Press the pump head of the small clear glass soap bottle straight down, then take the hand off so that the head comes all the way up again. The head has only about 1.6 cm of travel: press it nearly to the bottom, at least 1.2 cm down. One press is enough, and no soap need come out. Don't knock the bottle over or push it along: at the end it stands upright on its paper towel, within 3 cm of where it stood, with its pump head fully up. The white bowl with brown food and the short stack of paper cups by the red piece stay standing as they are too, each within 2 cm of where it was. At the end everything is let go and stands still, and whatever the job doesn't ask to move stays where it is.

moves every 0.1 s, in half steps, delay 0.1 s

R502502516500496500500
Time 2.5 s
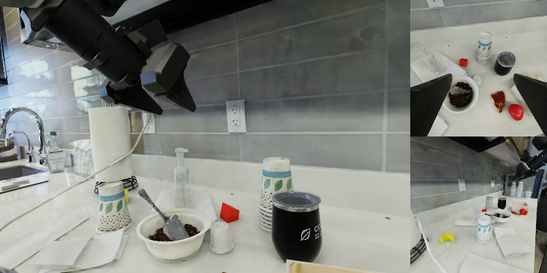C506 R489499353558562553569498428087

R507506559500490500500
R509514616502480498500
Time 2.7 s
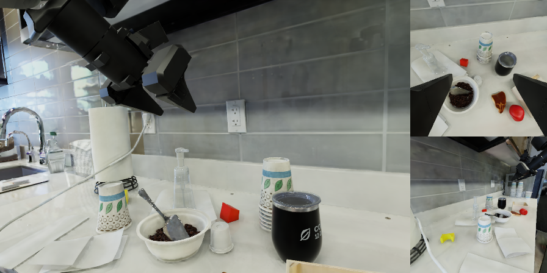C506 R489500356556562554570498429086

R499526665504470498500
R482540691504466498500
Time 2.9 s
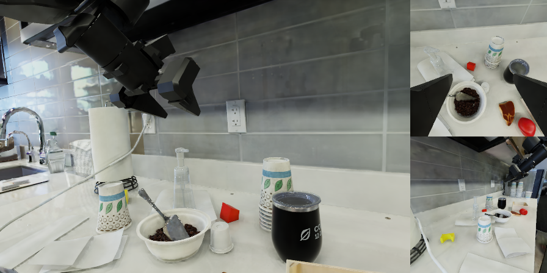C506 R490502369552562559576498435086

R461550699504464498500
R444556685504466498500
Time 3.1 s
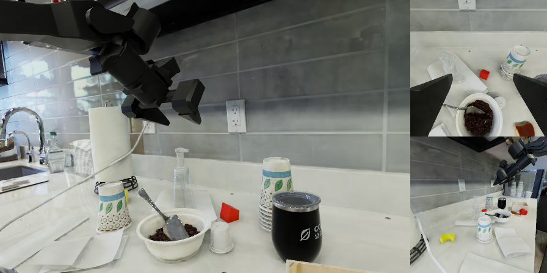C506 R488507389544561566584498445086

R445550647504474500500
R459534590502484500500
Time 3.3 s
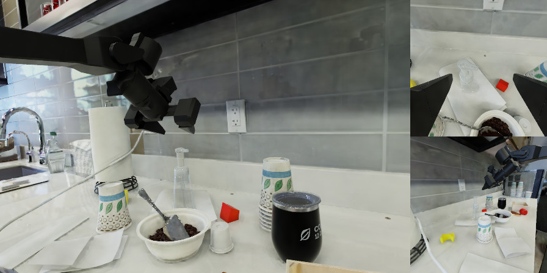C506 R482513406536560571589499455086

R486512537500494500500
R499500506
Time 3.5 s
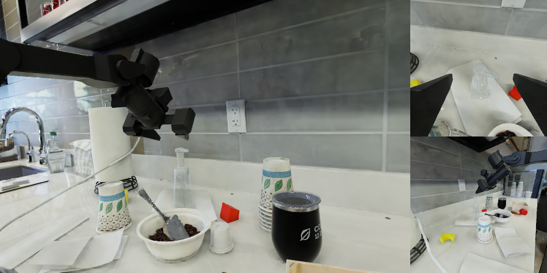C506 R478517414533560573592499460086

hold
hold
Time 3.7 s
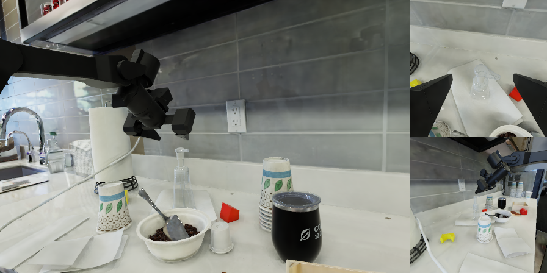C506 R478517414533560573592499460086

hold
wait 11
R505500511502500500460
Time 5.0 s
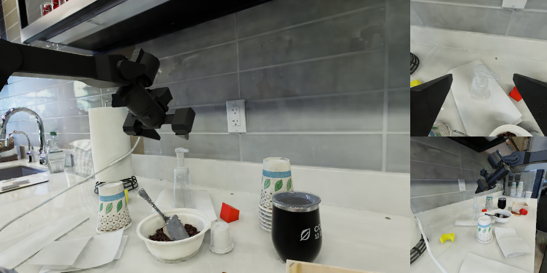C506 R478517414533560573592499460086

R508502519502500500460
R509506523500500500460
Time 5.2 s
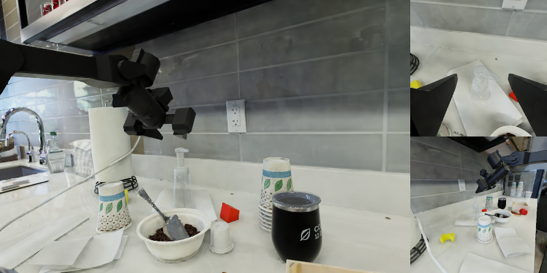C506 R479517415533560573592499460061

R509510523500500500460
R508510521500500500472
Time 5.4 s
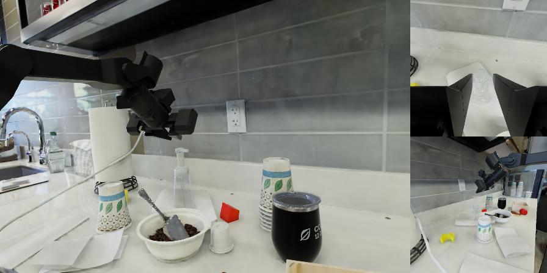C506 R480517418533560573591499460022

R508512515500500500484
R507512513
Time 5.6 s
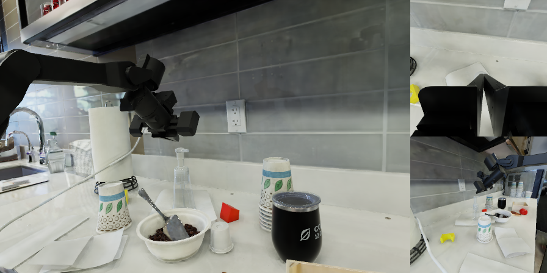C506 R481519420533560573592499460000

R505512513
R503510508
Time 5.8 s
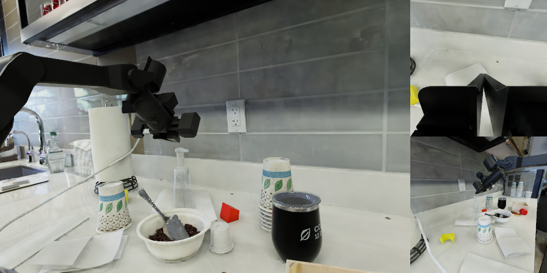C506 R481520421533560573592499460000

R504510504
R502510502
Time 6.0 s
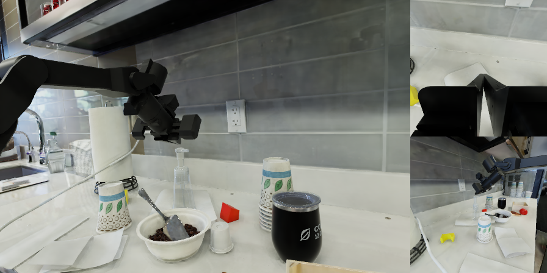C506 R481521421533560573592499460000

R502514500
R502512500
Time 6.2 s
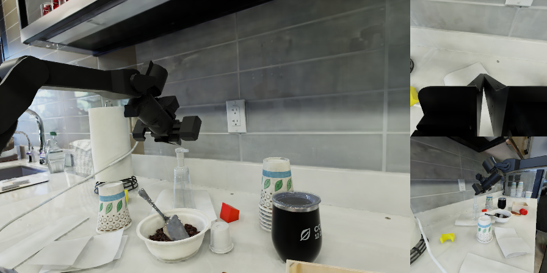C506 R482522422533560573592499460000

R500512500
R500512500
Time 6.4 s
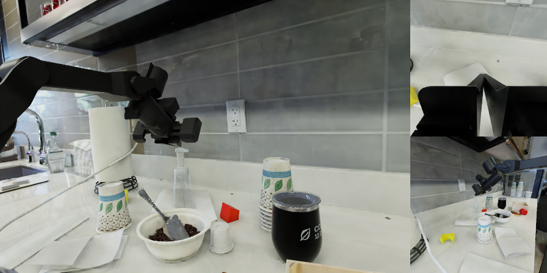C506 R482523422533559574592499460000

R500512500
R500512500
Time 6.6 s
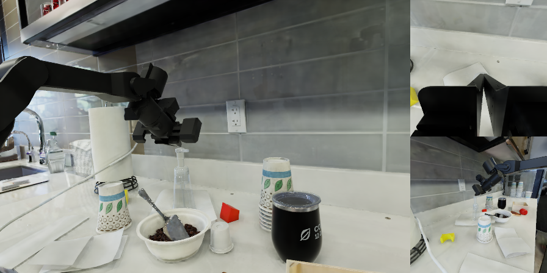C506 R482523422533559574592499460000

R498512502
R502516500
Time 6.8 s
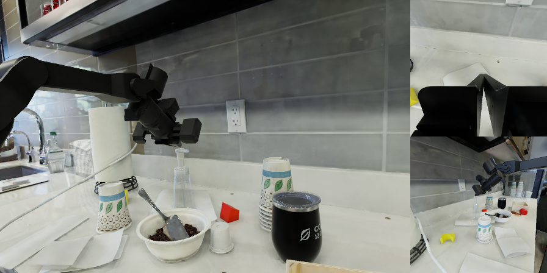C506 R482523422533558574592499460000

R500520500
R500518500
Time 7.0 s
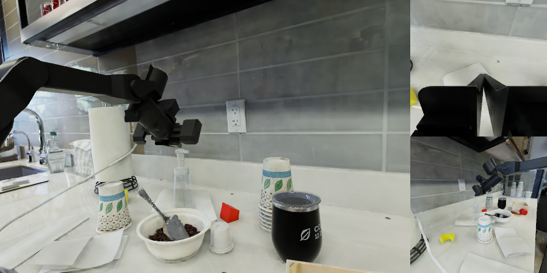C506 R482524422533558574592499460000

R502514498
R500514500
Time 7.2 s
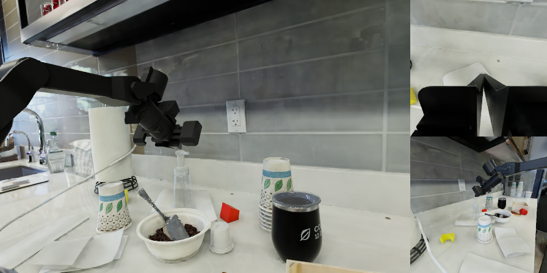C506 R482525422533558574592499460000

R500516500
R500516500
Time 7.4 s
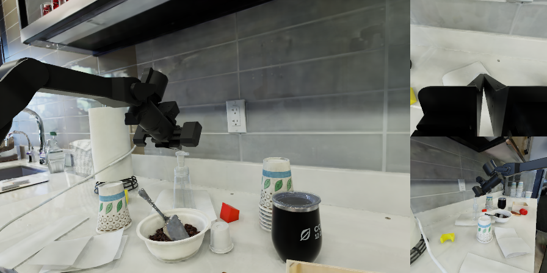C506 R482525422533558574592499460000

R500514500
R500512500
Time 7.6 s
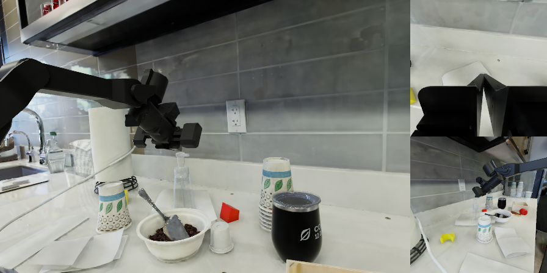C506 R482526422533558574592499460000

R500510500
R500508500
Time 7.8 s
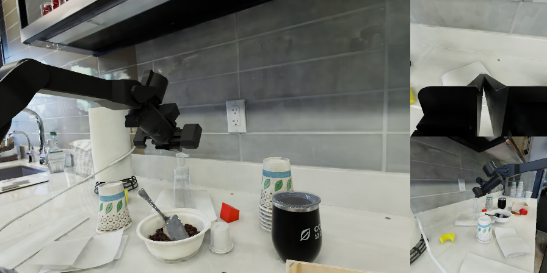C506 R482526422533558574592499460000

R500508500
R500508498
R498506500
R502506498
R500504500
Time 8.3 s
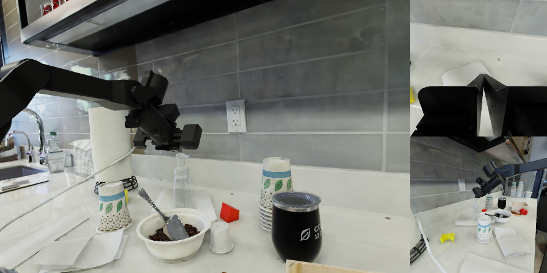C506 R482527422533559574592499460000

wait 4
R500490500
R500480500
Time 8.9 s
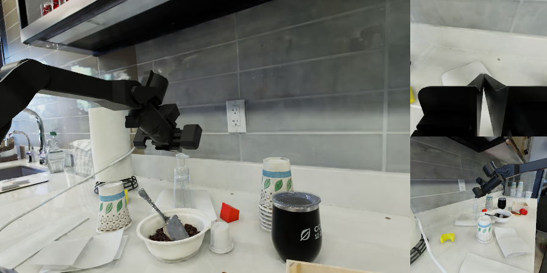C506 R482527422533559574592499460000

R500468500
R500462500
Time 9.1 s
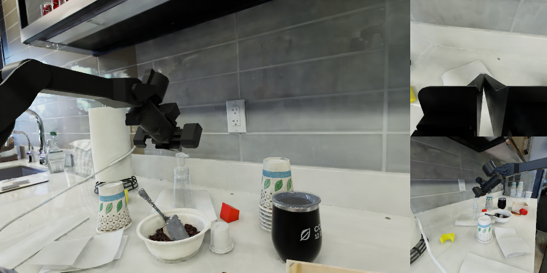C506 R482525422533560573592499460000

R498472502
R498474496502500498540
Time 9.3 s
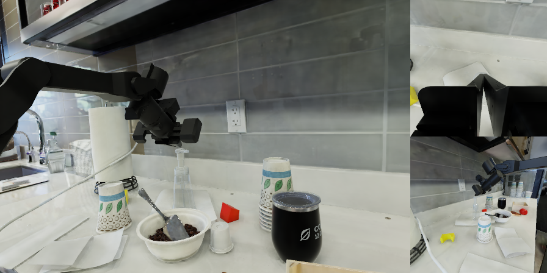C506 R482523422533560573592499460000

R497470494502500498540
R495462491502500498540
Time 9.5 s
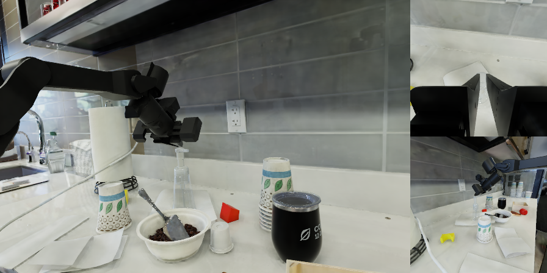C506 R482522422532561573592499460019

R497456492502500498540
R495456491502500498538
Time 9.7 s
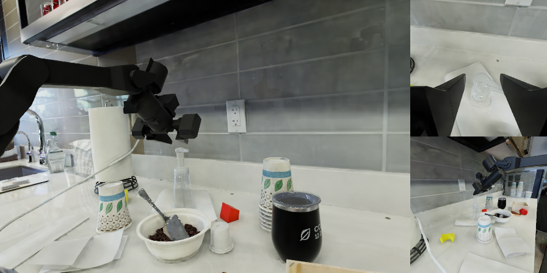C506 R481519421532561572592499460054

R497468494504500498527
R495472491504500498505
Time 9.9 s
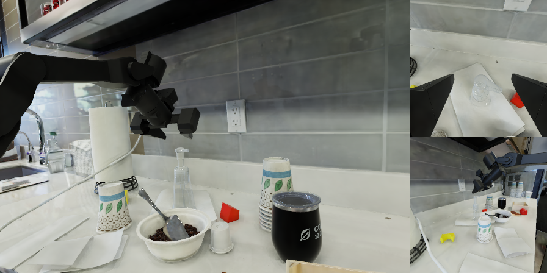C506 R481517420532561572591499460084

R493468487
R492462483
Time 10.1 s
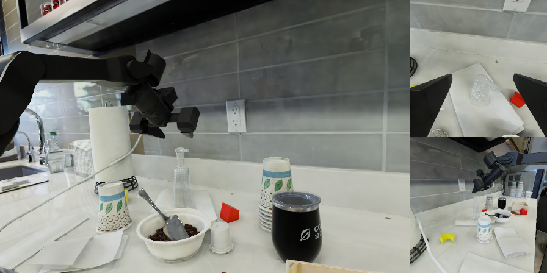C506 R481516419532561572591499460086

R492458483
R495470487
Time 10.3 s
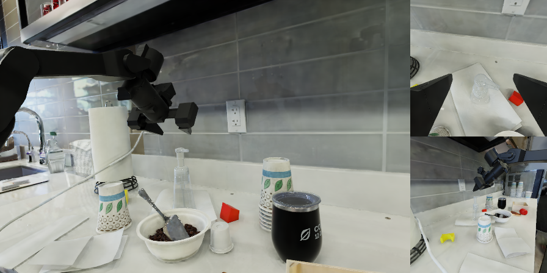C506 R480513418533561572591499460086

R497478494
R498486498
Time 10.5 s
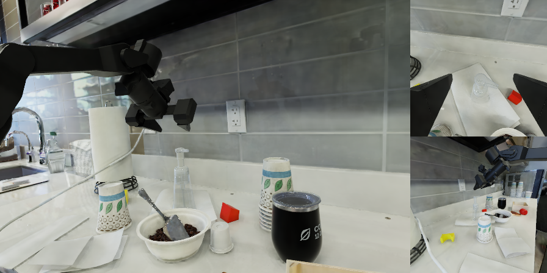C506 R479511417533561573591499460086

R498488500
R498488500
R498486500
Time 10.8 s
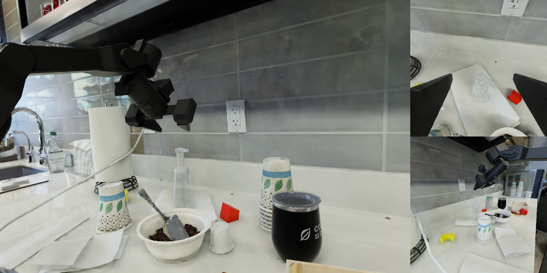C506 R479511417533561573591499460086

R500488498
R500494500
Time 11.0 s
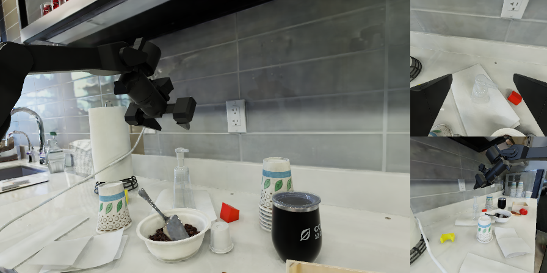C506 R479510417533560573592499460086

hold
hold
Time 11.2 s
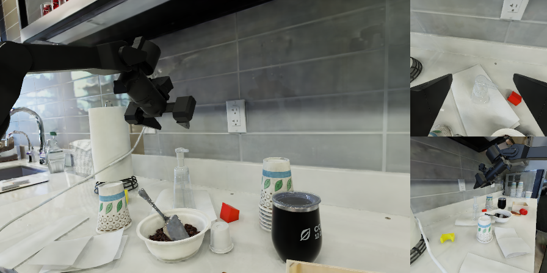C506 R479509417533559573592499460086

hold
hold
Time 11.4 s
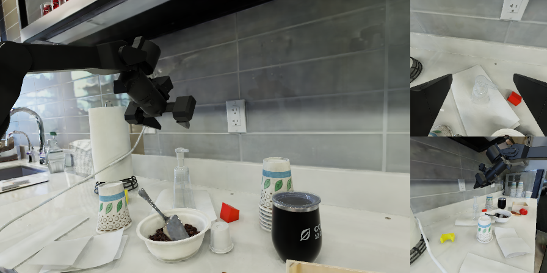C506 R479509417533559573592499460086

hold
hold
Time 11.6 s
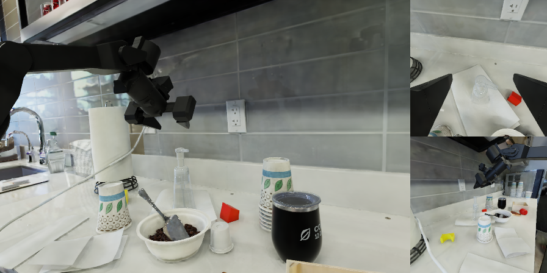C506 R479509417533559573592499460086

hold
hold
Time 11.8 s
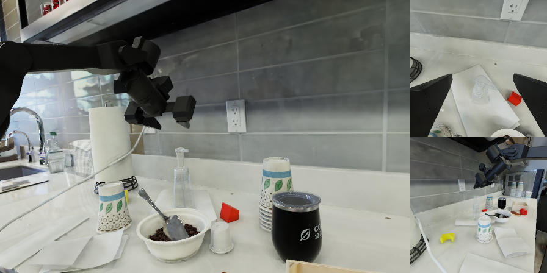C506 R479509417533559573592499460086

hold
hold
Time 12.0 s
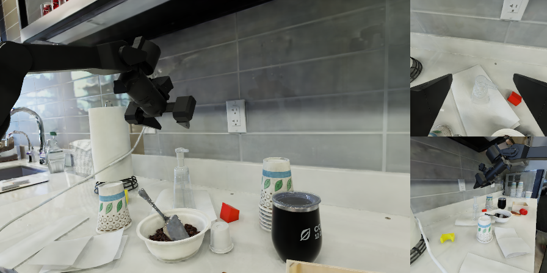C506 R479509417533559573592499460086

hold
hold
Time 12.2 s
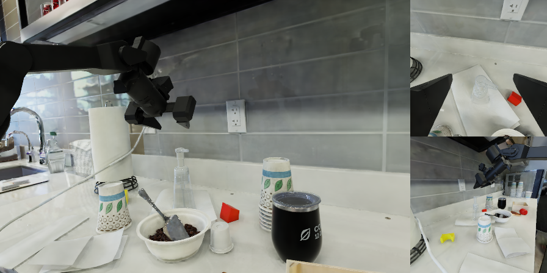C506 R479509417533559573592499460086

hold
hold
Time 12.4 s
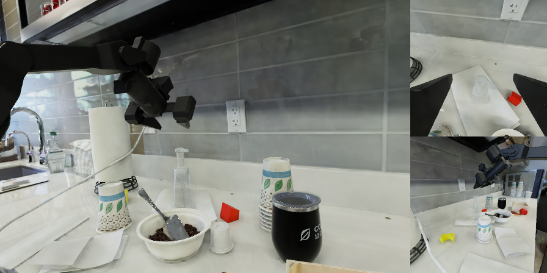C506 R479509417533559573592499460086

done
